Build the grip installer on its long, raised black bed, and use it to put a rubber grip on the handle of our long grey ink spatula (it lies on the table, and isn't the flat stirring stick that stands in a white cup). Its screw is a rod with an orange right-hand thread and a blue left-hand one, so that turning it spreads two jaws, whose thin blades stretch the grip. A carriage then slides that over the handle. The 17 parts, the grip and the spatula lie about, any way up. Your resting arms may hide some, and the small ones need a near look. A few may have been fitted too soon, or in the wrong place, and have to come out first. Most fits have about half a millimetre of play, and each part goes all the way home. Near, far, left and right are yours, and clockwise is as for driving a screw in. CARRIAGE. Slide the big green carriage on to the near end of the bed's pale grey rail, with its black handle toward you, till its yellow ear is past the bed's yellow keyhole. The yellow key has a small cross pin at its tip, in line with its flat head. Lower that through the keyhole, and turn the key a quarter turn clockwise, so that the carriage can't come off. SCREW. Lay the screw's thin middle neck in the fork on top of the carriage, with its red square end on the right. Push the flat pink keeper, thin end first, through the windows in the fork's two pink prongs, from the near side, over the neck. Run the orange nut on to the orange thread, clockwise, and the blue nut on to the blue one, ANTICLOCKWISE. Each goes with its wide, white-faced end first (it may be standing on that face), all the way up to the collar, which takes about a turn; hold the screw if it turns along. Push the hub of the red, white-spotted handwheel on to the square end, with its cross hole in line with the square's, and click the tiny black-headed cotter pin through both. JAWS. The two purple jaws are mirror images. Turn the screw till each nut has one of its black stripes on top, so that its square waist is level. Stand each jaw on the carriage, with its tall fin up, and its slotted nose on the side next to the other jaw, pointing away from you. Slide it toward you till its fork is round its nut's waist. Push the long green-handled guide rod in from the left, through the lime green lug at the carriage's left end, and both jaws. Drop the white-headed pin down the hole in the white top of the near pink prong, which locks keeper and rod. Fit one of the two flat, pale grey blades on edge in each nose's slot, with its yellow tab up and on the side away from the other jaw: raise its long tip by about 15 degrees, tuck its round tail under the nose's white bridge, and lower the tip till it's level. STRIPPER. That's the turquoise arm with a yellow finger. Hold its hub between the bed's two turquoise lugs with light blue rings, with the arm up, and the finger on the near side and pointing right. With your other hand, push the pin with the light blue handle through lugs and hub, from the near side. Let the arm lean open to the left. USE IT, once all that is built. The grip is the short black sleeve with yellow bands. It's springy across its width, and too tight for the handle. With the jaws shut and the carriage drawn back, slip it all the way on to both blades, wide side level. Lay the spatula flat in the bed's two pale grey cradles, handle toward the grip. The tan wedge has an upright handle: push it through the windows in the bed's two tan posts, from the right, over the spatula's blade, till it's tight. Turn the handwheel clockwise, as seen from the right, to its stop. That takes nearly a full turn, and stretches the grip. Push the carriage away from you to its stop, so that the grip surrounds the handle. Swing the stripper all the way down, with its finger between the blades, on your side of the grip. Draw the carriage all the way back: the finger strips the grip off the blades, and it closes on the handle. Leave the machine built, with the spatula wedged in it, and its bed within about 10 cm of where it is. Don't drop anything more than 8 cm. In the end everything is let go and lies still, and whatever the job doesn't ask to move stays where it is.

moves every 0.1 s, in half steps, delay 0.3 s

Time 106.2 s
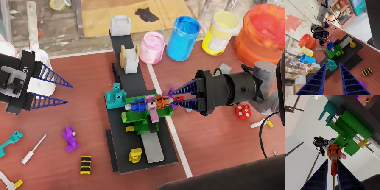C557 R540655346403497477516563424022e618627311 L481631330591542505479556420033e434587263

R535504508
R547502511
R559504514505494489500
R563506515511486477500
